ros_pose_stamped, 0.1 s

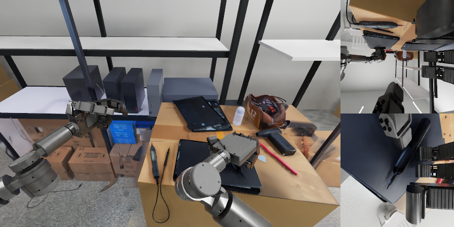R 445 -243 36, 5 -17 -98, -19 97 -18, 21, tips -60 -75 129, -63 -101 125, -38 -117 124, -6 -90 64. L 552 199 186, -18 -97 15, 83 -24 -51, 53, tips -57 80 131, -66 138 125, -45 168 130, -11 105 33. Base. Camera 54 1 534, 81 -1 -58, -1 -100 0
right_pose: {position: {x: 0.4450, y: -0.2431, z: 0.0358}, orientation: {x: -0.097, y: 0.991, z: -0.089, w: 0.017}}
right_gripper: {position: 0.0209}
right_thumb: {thumb_x: -0.0597, thumb_y: -0.0750, thumb_z: 0.1293}
right_index: {index_x: -0.0626, index_y: -0.1011, index_z: 0.1253}
right_middle: {middle_x: -0.0382, middle_y: -0.1172, middle_z: 0.1241}
right_ring: {ring_x: -0.0057, ring_y: -0.0901, ring_z: 0.0637}
left_pose: {position: {x: 0.5524, y: 0.1986, z: 0.1862}, orientation: {x: 0.372, y: 0.533, z: -0.692, w: 0.312}}
left_gripper: {position: 0.0534}
left_thumb: {thumb_x: -0.0574, thumb_y: 0.0798, thumb_z: 0.1307}
left_index: {index_x: -0.0656, index_y: 0.1378, index_z: 0.1254}
left_middle: {middle_x: -0.0452, middle_y: 0.1677, middle_z: 0.1298}
left_ring: {ring_x: -0.0110, ring_y: 0.1051, ring_z: 0.0329}
base: {forward: 0.0000, left: 0.0000, turn_left: 0.000}

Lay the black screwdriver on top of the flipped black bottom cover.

right_pose: {position: {x: 0.4442, y: -0.2436, z: 0.0378}, orientation: {x: -0.097, y: 0.992, z: -0.076, w: 0.013}}
right_gripper: {position: 0.0338}
right_thumb: {thumb_x: -0.0594, thumb_y: -0.0715, thumb_z: 0.1324}
right_index: {index_x: -0.0638, index_y: -0.1038, index_z: 0.1277}
right_middle: {middle_x: -0.0405, middle_y: -0.1228, middle_z: 0.1284}
right_ring: {ring_x: -0.0057, ring_y: -0.0901, ring_z: 0.0639}
left_pose: {position: {x: 0.5524, y: 0.1988, z: 0.1864}, orientation: {x: 0.373, y: 0.534, z: -0.692, w: 0.312}}
left_gripper: {position: 0.0562}
left_thumb: {thumb_x: -0.0572, thumb_y: 0.0802, thumb_z: 0.1302}
left_index: {index_x: -0.0653, index_y: 0.1371, index_z: 0.1251}
left_ring: {ring_x: -0.0109, ring_y: 0.1050, ring_z: 0.0332}
